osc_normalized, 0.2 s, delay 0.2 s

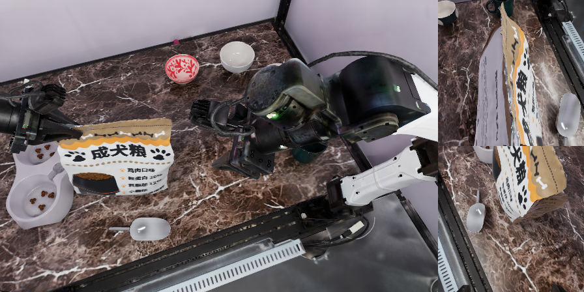R 121 -110 353, 32 60 -73, 88 -47 0, 60. L 258 137 325, -15 -76 -63, -98 20 -1, 11. Camera -72 -34 790, 41 -15 -90, -32 -95 1

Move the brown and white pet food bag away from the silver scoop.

[0.000, 0.000, 0.000, 0.000, 0.000, 0.000, -0.28, 0.158, -0.033, 0.031, -0.016, 0.005, 0.227, 1.00]
